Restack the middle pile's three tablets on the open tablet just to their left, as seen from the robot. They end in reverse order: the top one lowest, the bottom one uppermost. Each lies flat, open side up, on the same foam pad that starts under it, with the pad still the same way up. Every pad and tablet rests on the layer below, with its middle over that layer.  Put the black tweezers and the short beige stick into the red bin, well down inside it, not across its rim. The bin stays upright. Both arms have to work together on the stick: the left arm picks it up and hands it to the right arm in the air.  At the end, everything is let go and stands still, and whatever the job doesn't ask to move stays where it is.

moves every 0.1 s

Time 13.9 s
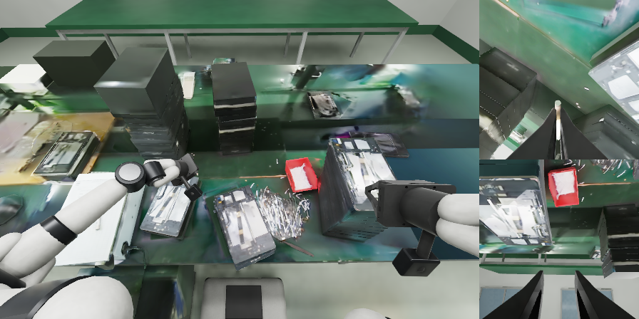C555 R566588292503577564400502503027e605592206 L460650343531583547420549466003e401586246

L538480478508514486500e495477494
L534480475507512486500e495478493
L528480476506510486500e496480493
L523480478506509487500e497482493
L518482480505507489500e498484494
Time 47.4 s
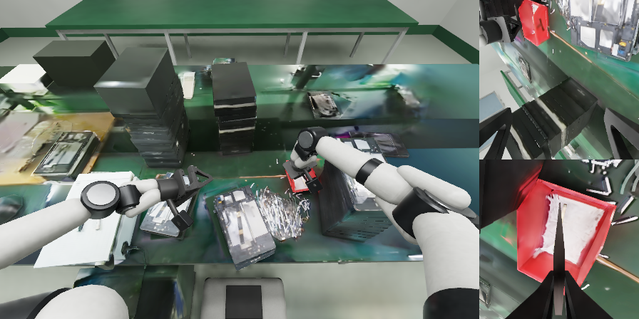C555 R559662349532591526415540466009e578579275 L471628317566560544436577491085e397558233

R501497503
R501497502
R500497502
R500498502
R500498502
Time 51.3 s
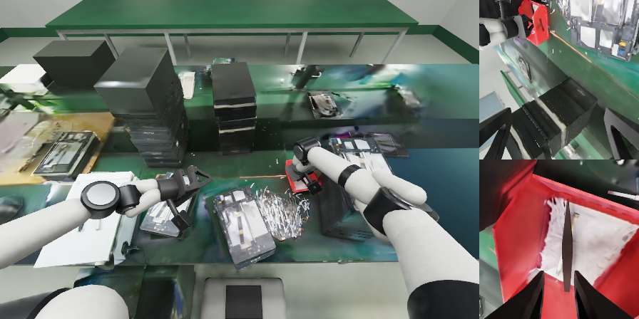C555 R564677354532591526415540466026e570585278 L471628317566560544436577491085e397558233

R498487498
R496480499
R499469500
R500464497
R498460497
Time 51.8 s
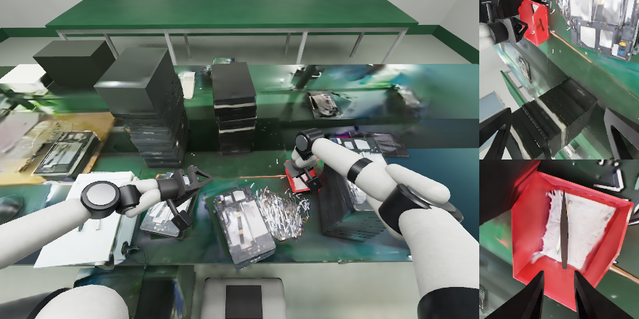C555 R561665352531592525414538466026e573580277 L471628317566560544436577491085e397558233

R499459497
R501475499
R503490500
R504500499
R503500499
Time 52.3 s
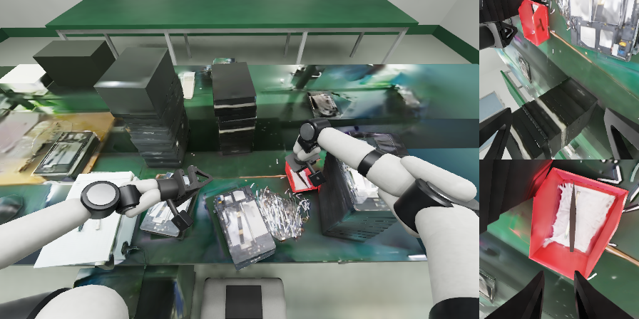C555 R560657352531591526414539466026e576574276 L471628317566560544436577491085e397558233

R502500499
hold
hold
hold
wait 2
R493504495499500503500e501500499
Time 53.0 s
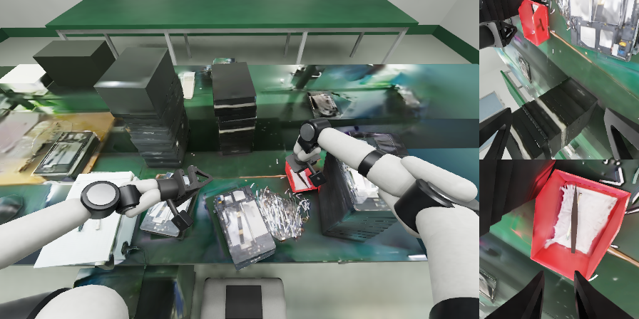C555 R560657351532591526415539466026e576574276 L471628317566560544436577491085e397558233

R476513483495499512500e503498498
R455521468490500523500e504496496
R438522452485502533500e506494494
R431514445484505538500e508491492
R434505443483508539500e509491491
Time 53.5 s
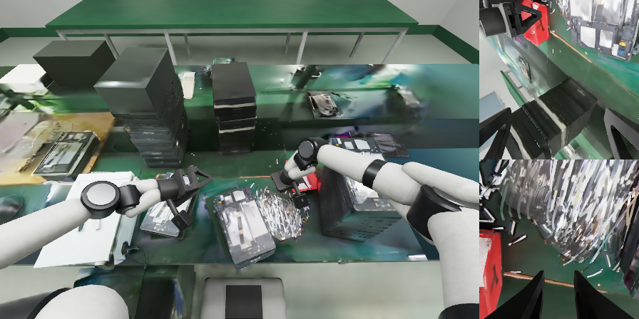C555 R534667328484599503407486466026e579572273 L471628317566560544436577491085e397558233

R444496448483510537500e508491491
R456488460486512533500e508492491
R469486474490512526500e507493492
R483488488495508516500e504494495
R494493499499504506500e501496498
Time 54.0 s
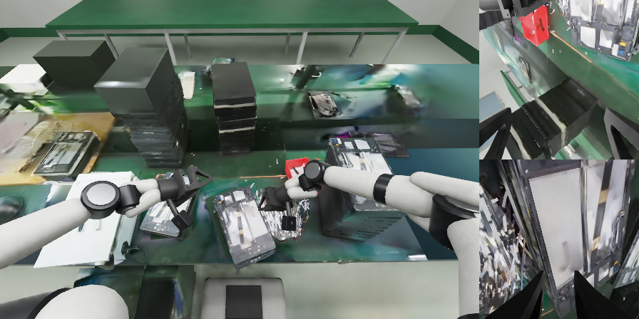C555 R517665311443582490419443488026e582570269 L471628317566560544436577491085e397558233

R497494504
R498496505
R499498504
R500498504
R499498504
R499498503
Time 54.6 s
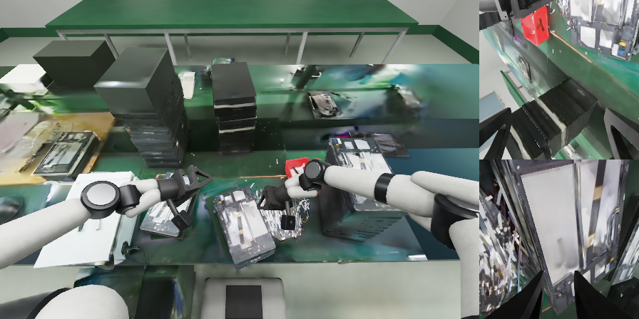C555 R516664312443581491419442488026e582569269 L471628317566560544436577491085e397558233

R500499502
hold
hold
L502504500e500503501
L507515501497498503500e500509506
L515530499493495506500e502518512
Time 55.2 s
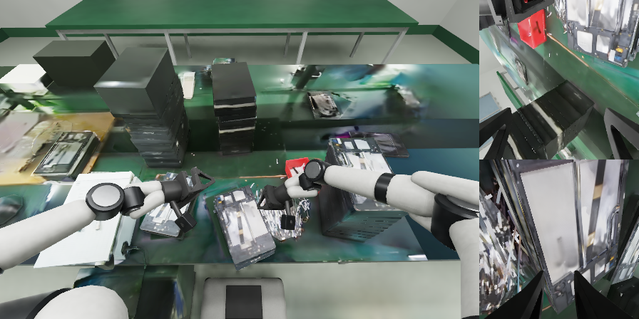C555 R516664312443581491419442488026e582569269 L473632316564564543435575487085e398561235

L522540497489494509500e504524518
L529544492487495511500e507527523
L532546484486497513500e510527526
L533544477486499514500e513524527
L529537475487501514500e514520526
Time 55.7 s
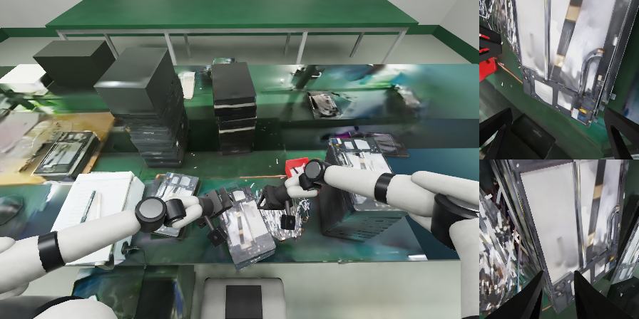C555 R516664312443581492419442488026e582569269 L486656307544585528422552466085e402572245

L521527478490502513500e513514521
L513514487495501508500e508508513
L505505496499500503500e504503505
hold
L498500502
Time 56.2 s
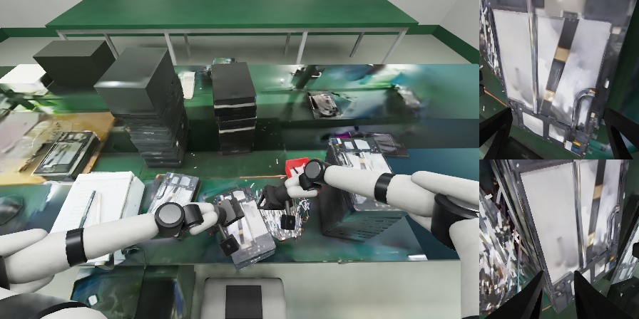C555 R516664312443581492419442488026e582569269 L491662302537591521417542463085e405576250

L498500502
L498500501
hold
hold
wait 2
R498507499500499501516 L499508501
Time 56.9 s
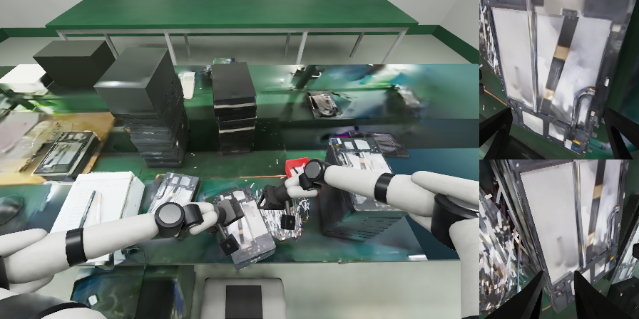C555 R516664312442581492420442488029e582569269 L491662302536591522417542464085e405576251

R497512499500499501516 L498514501
R498515498500499500509 L499516500
R497511496 L503509498
R498509498 L505507498
R499509499 L505507499
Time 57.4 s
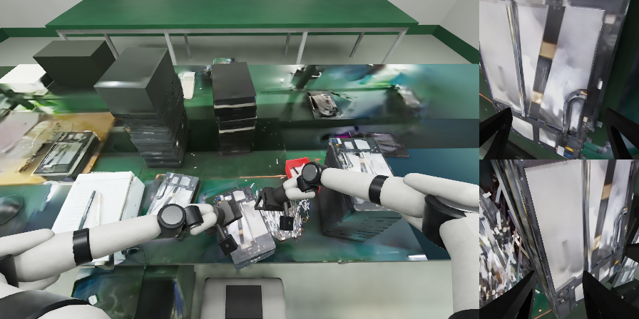C555 R515667313442581492420442487041e581572270 L490667303535591522416541463085e405579251

R499510498e503513499 L505508498
R498508497e504512498 L504507499
R501509495 L504506499
R503510492498499498500 L504506499
R503509494 L504505499
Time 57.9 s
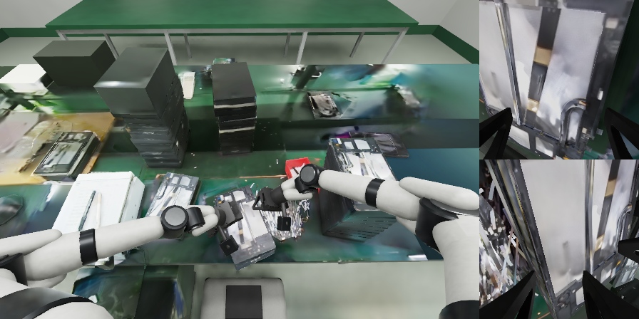C555 R514669313441580492421440486041e581575270 L490670303535591522416541463085e406581252

R502509495 L504505499
R502508495 L503503499
R503506497 L503502499
R502505497 L503501499
R502504497 L503501499
R501504497 L503500498
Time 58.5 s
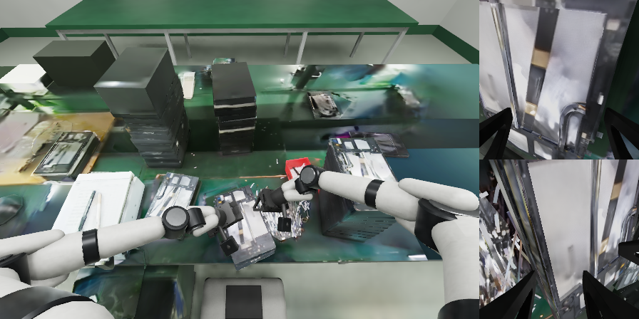C555 R514670313441581492421441487041e581576270 L490671303535591522416541463085e406582252

R501504497 L503500499
R501504497 L502500499
R501503498
hold
hold
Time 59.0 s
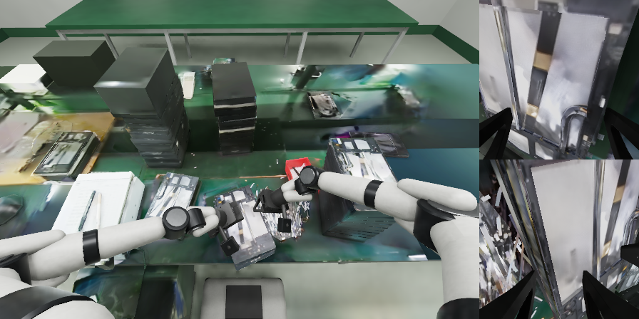C555 R515671312442581491420441487041e581576270 L491671303536591522417542464085e407582252

hold
R499503498 L502502500
R497506497 L503504500
R492505496 L505502501
R489502496500500501500 L507500502
R485498495499500503500 L510496504500501499500
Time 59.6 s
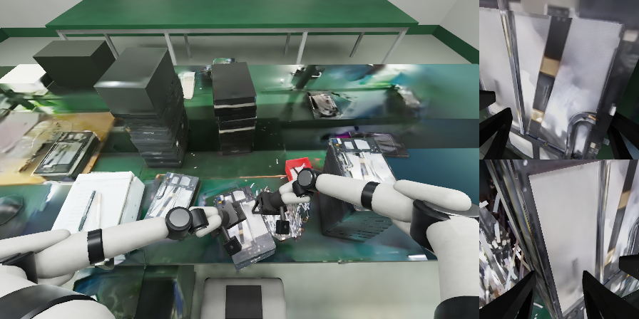C555 R513673311443581491420442487041e581578271 L493672303537591522417542464086e407584253

R482495494498499504500 L512493505501501498500
R480494492498499504500 L513491505502501498500
R476493491498498506500e500508500 L515489506502502497500
R477492491498498506500e501507500 L515489504501502497500
R479491491498498506500 L514489504502501497500
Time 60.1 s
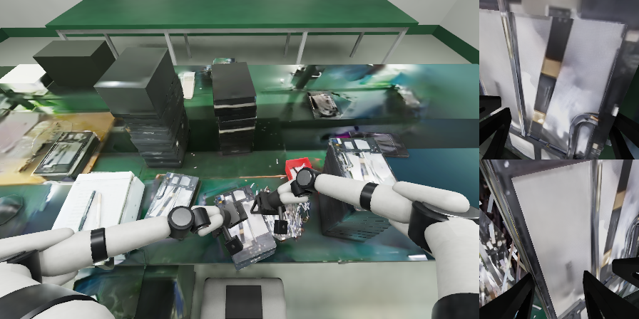C555 R512674311443582491419442487042e581579270 L494672304536591521416541464087e408584254

R479486490498498506500 L513484504502501496500
R479481490498498506500 L514479503502502496500
R478475491498498506500 L513473503502502496500
R478471492499498506500 L513469505502502496500
R479477491498498507500 L513475505502501496500
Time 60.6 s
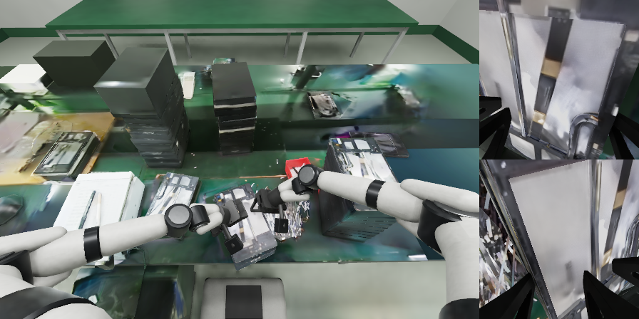C555 R512669312444582492419443488043e582576270 L494667304536591521417541464087e407581253

R479485491498498507500 L513483505502502496500
R478489489498497507500 L513488503502502497500
R478489489498497507500 L513488504502501497500
R478489489498497507500 L513488504502501497500
R479490490497498507500 L513487503502502496500
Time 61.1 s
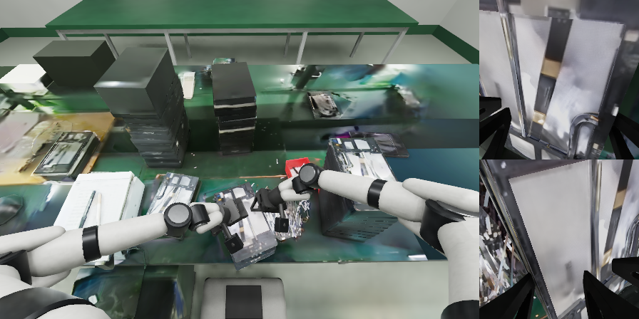C555 R512668312443582492419443487043e582575270 L494666304535591521416541464087e407580253

R479490490497498507500 L513488503502502496500
R479490489498497507500 L513487504502502496500
R465489493498499507500 L499488509502503496500
R450489497498501507500 L485488514502505496500
R442488499498502507500 L476490519503504497500
R442487499498502507500 L476490518502505497500
R444488500498502506500 L479488516502506495500
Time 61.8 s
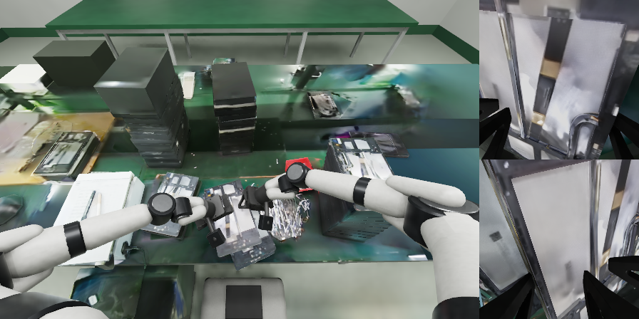C555 R500668315443582495418443493043e578577273 L481667308537591518414541470087e405576251

R444489499498502506500 L480488516502505495500
R443488500498502507500 L480489516502505496500
R443488500498502507500 L480490516502506496500
R445487500499502507500 L482489516502506496500
R444486499499502506500 L482489516502505496500
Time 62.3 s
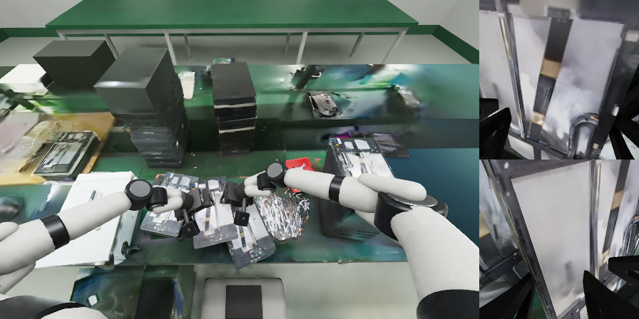C555 R483668319443582500418443499043e569582277 L464667314538591516412541476087e403573250

R444486499499503506500 L482490516502506495500
R444486499499502507500 L483490515502506495500
R444486498498502507500 L484491515501505495500
R445487500498503506500 L486493514501506495500
R447486499499502505500 L487493515501506495500
